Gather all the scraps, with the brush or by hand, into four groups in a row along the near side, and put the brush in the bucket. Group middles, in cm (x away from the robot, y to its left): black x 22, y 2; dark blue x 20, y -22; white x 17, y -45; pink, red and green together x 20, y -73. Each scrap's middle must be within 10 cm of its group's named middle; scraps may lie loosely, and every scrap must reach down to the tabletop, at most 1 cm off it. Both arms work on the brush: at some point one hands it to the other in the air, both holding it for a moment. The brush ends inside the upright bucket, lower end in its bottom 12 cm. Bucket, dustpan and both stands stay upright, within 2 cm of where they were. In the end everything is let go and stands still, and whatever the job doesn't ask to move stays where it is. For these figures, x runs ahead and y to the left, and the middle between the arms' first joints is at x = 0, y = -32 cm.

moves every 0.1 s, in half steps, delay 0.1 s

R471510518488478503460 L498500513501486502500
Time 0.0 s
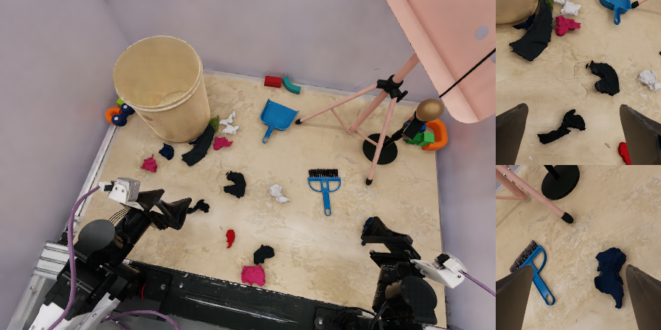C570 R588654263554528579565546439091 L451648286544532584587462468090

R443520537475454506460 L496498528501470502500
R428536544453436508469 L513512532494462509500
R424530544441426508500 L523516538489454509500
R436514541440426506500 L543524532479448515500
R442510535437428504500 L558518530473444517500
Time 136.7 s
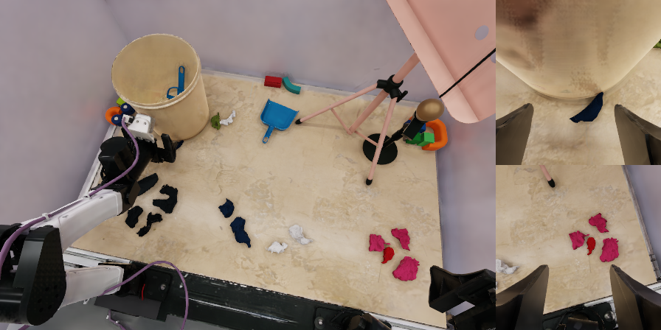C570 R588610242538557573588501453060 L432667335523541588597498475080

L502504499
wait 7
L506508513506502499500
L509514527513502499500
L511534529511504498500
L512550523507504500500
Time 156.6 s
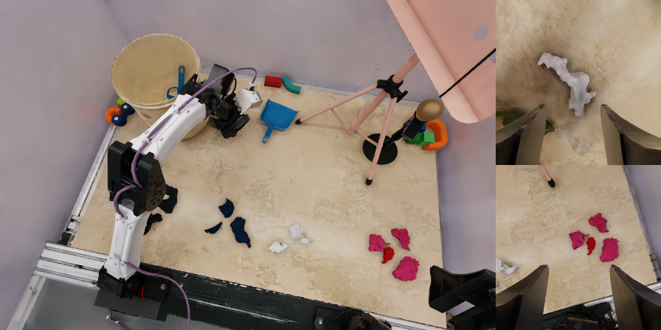C570 R588610242538557573588501453060 L485680349540589519546498411052

L510536494
L511532495
L511530495
L511530495
L511526495
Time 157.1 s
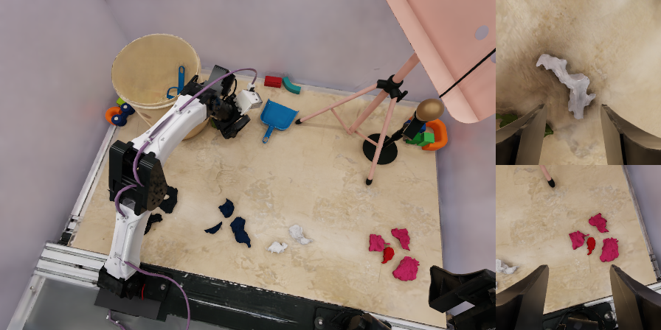C570 R588610242538557573588501453060 L485682349540590518546497412052

L509512499
L507502500
L504502502
L503502501
hold
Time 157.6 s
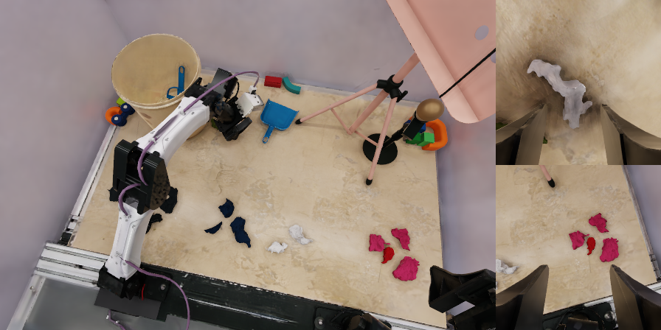C570 R588610242538557573588501453060 L487684349539590517547497412052

hold
hold
L500502500500500500460
L500502500500500500460
L501502497499500498460
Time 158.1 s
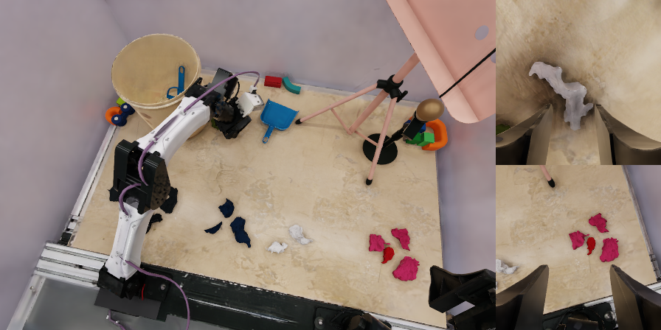C570 R588610242538557573588501453060 L487684349540590518547497412032

L500502496497500499479
L500502496497500499479
L500502496499500498479
L498484485496500500490
L497468472492498502490
L509432453494494501490
L521396435497492499490
L545382402503488498490
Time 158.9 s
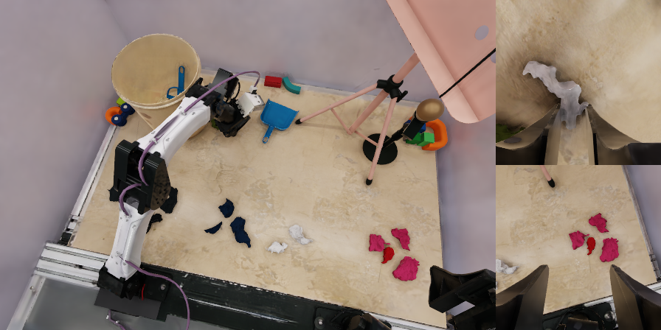C570 R588610242538557573588501453060 L488683346539591515548494413022

L558376385513486494490
L562398368516484495490
L565424369516482495490
L559448370514480496490
L553464369511478498490
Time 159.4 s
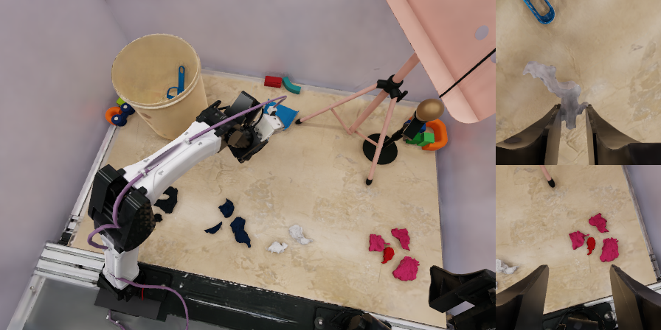C570 R588610242538557573588501453060 L501671318538591515549494413022

L550466366511478498490
L551460368511478495490
L554456371515478493490
L556456372514476492490
L556460372515476493490
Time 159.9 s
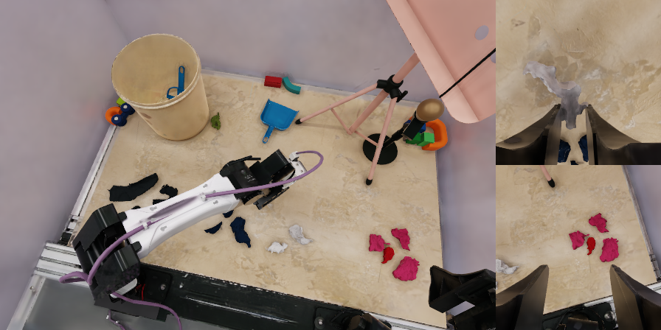C570 R588610242538557573588501453060 L513671285535592515552494415022

L551464373513476494490
L554464373512478493490
L555464375511480491490
L556478388511486491490
L559494401511490491490
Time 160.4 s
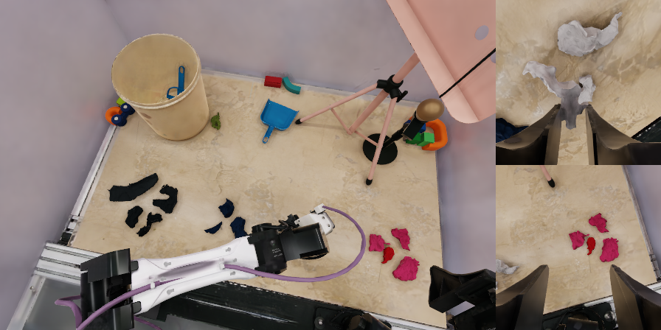C570 R588610242538557573588501453060 L525670253536592517554495416022

L550528439511492491490
L541554470511492491490
L525556503511490491490
L507558519511490495490
L496544524511490498490
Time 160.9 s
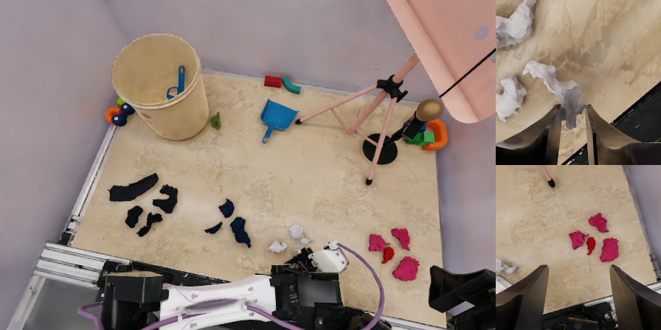C570 R588610242538557573588501453060 L532678238538591517552494415022

L492530526510492501490
L498510527511492498490
L500500526510494496490
L497500525511494498490
L494500525509494499490
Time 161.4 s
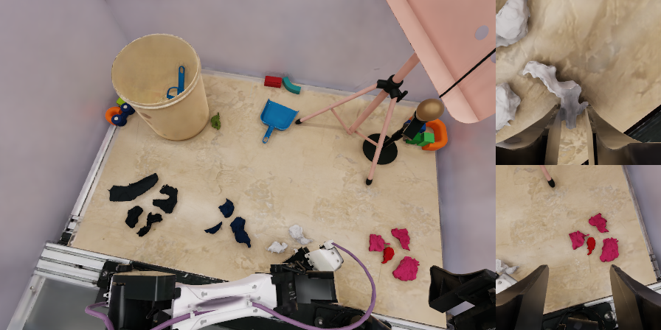C570 R588610242538557573588501453060 L532683238537591518553495416022

L494498525509494499490
L494500525509494499490
L494498520509496499490
L494498518507496500490
L492498514505496501490
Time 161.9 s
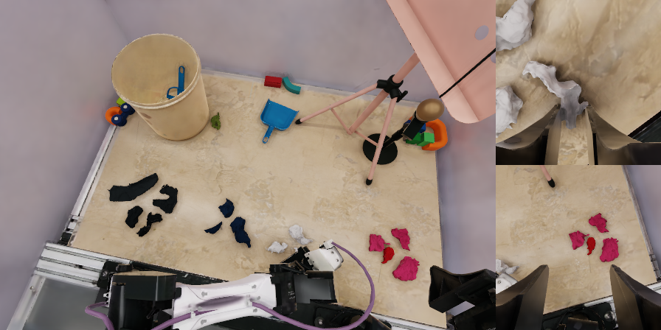C570 R588610242538557573588501453060 L532684239538590520554496416022

L493498511
L492498510
L493498507
L494498506
L493498504
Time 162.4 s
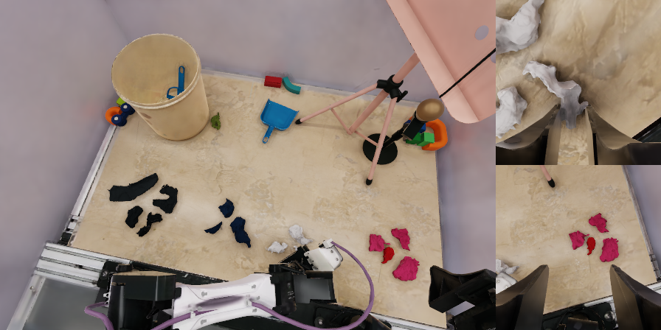C570 R588610242538557573588501453060 L532684240538590522555497416022

L493498504
L494498501
L496498500
L496498498
L496498498
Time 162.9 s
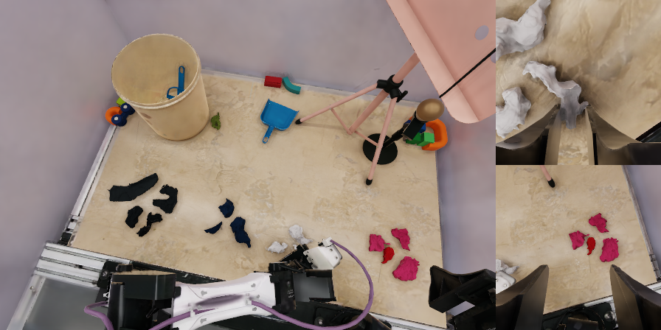C570 R588610242538557573588501453060 L532684241537590523556498417022

L496498498
L498498497
L498498497
L500498496
L500498496
L500498496
L502498496
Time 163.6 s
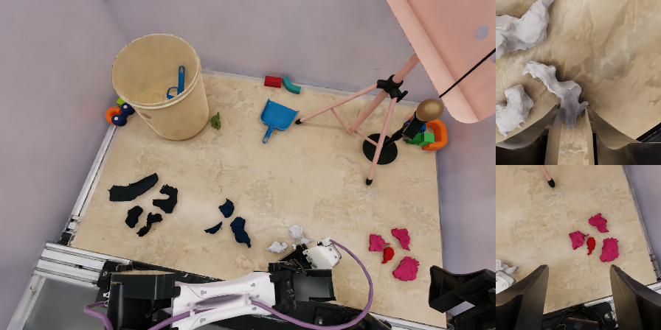C570 R588610242538557573588501453060 L531684241536590523556499417022

L502498496
L502498496
L502498496
L502498496499502498522
L502496496500502500522
L493484500499502503521
L487470501499502505500
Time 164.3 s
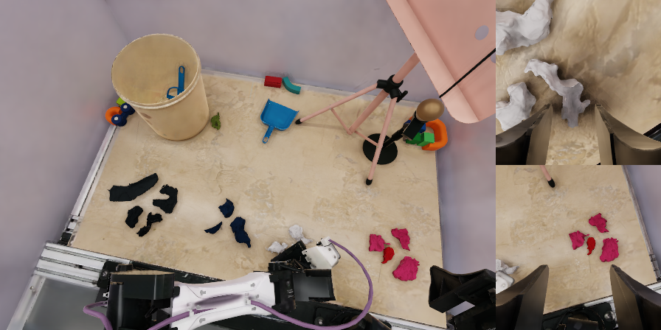C570 R588610242538557573588501453060 L530684241535591524556500417042

L490432518501496497500
L500394538504492488500
L500380584509476473500
L494380624516464465500
L473414655524452462500
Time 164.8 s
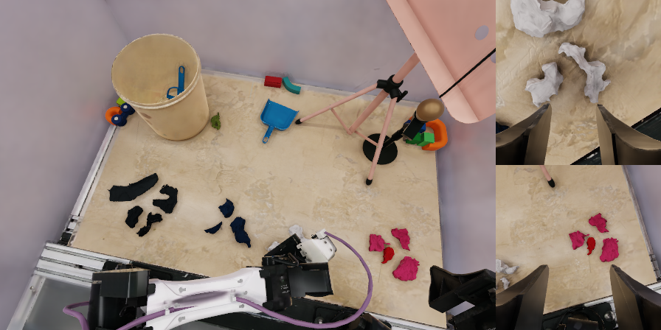C570 R588610242538557573588501453060 L525673247534590526560500420043

L455452668527444467500
L447480666529438471500
L451482668532434469500
L451474668537432468500
L447464671541430468500
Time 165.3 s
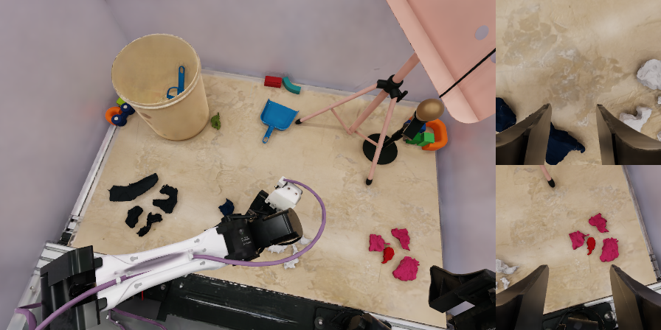C570 R588610242538557573588501453060 L511668277530582549584502445043

L446460672545428470500
L440462670547426474500
L435464669547426478500
L432470668548428482500
L430484665544430492500
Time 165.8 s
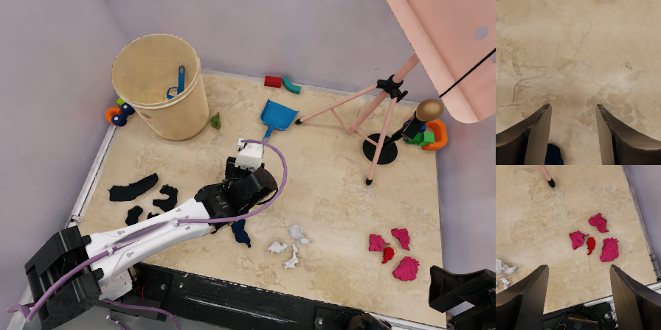C570 R588610242538557573588501453060 L494664309508565576599501489043

L430490665542432496500
L436482668542436496500
L442470674545440493500
L445476670541446494500
L447490662537452496500
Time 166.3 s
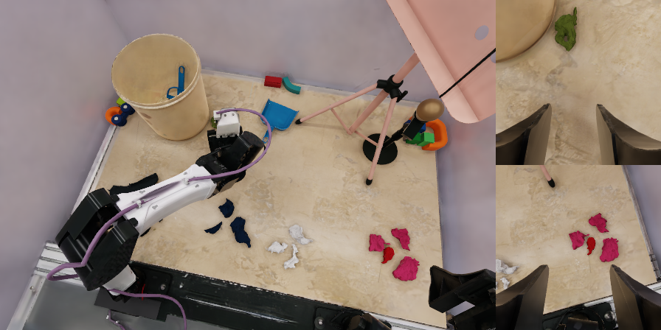C570 R588610242538557573588501453060 L480667335478553582597505522043

L457502629528464497500
L467508600522474498500
L486498562518484498500
L502488541515490498500
L509482530515494498500
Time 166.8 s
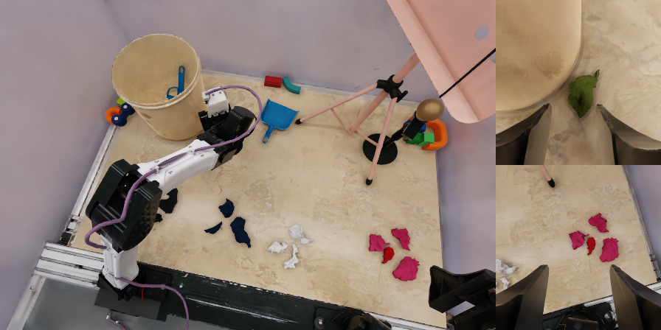C570 R588610242538557573588501453060 L471671353463546581592503540043

L509482527515494498500
L507486524512494497500
L507488524512494497500
L508490521511496498500
L506494513508498498500
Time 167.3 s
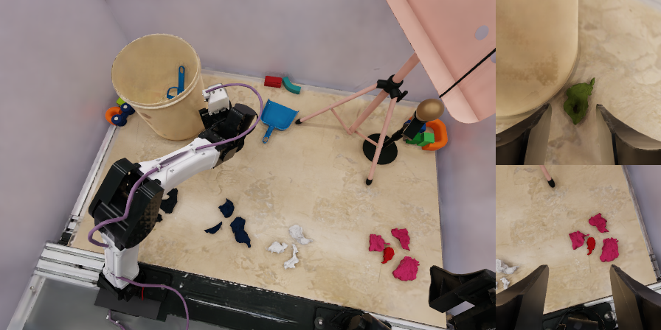C570 R588610242538557573588501453060 L472669356462542582591501542043

L503496505
hold
hold
hold
hold
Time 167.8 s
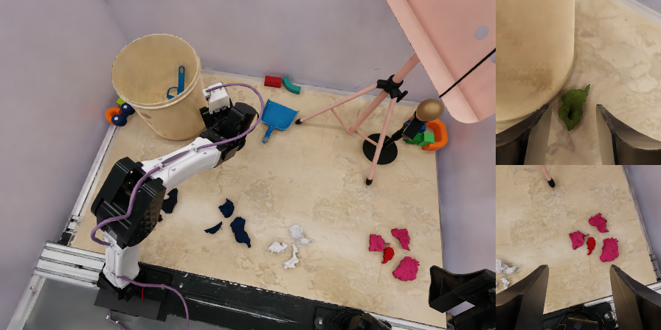C570 R588610242538557573588501453060 L472668357462541583591499542043

L504510510503506498500
L506518522507514496500
L501538521505516497500
L488568512500516500500
L484586500492512502500
L485588495490510504500
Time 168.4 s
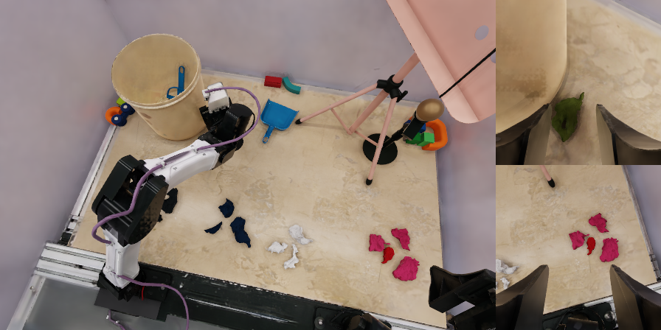C570 R588610242538557573588501453060 L472671360465537586592497539043

L493570493491508501500
L496556490491506501500
L496540490493506500500
L498530492495506499500
L498526492495506499500
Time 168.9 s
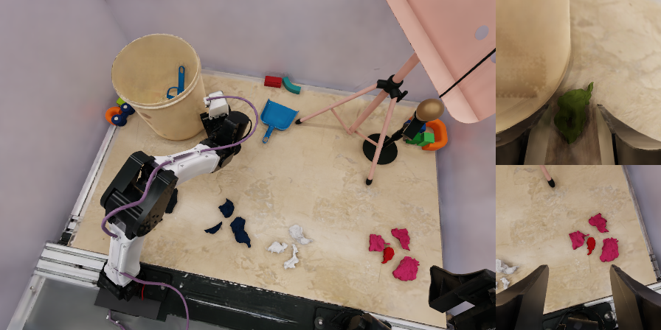C570 R588610242538557573588501453060 L471679359466538586593499537043

L496526490493506500500
L496528490493506500500
L496528490493504500500
L495524491493504500500
L498514497
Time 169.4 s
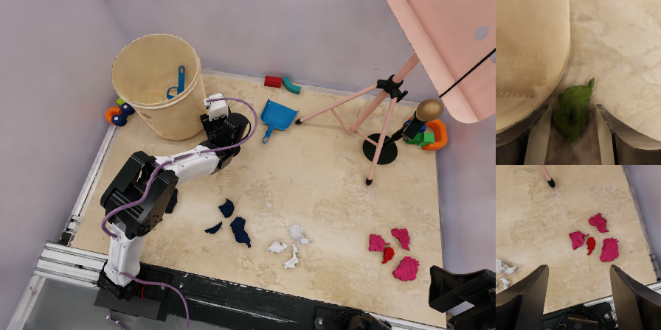C570 R588610242538557573588501453060 L471681359467539586593500536043

L498508497
hold
hold
hold
hold
L500500500500500500460
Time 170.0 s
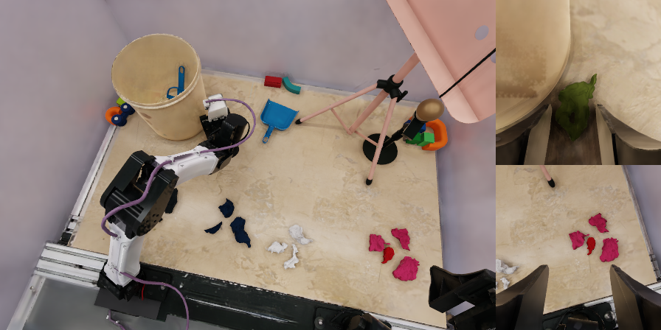C570 R588610242538557573588501453060 L470682358468541586594500535043

L500500500500500500460
L499502498500500500472
L499500498500500500472
L500500500500500500472
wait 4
L501486490495500503490
L504472479491500505490
L525436468495508503490
L545400458498516501490
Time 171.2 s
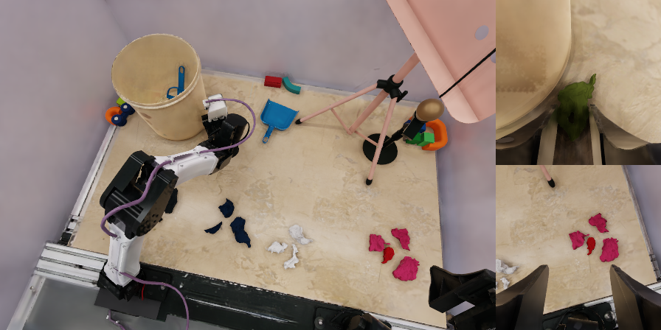C570 R588610242538557573588501453060 L470682358468542585594501535030

L591386435505536497490
L632382412509552492490
L654412392510568494490
L663438384509576492490
L660456381509580492490
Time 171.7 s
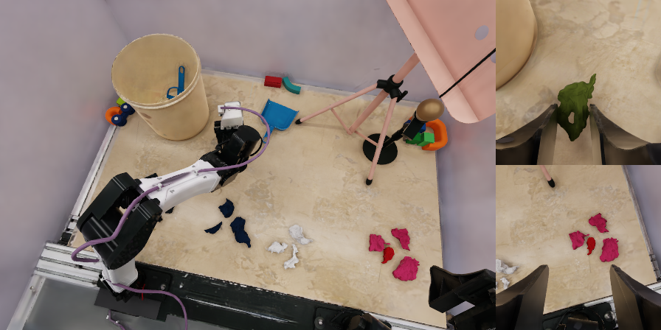C570 R588610242538557573588501453060 L487670341490543590599502510030

L657458381509584492490
L659450377510590489490
L661446373511594487490
L661444369511596487490
L661446364509598488490
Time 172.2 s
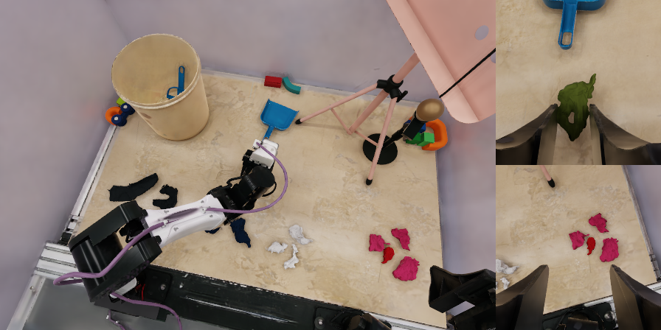C570 R588610242538557573588501453060 L515673312540547579589502454030

L656450360509600488490
L654450357506602487490
L651450356505600485490
L651452356505600485490
L656456356503598486490
